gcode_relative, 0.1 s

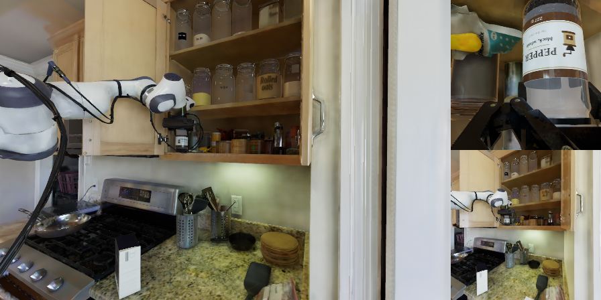R 827 176 617, 68 42 -60, -53 85 0, 63. Camera 44 -480 530, 90 44 0, 44 -90 1

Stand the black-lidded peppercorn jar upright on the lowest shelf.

G91 G1 X0.8 Y0.5 Z-2.0 A0.0 B0.0 C-0.2 S23.9
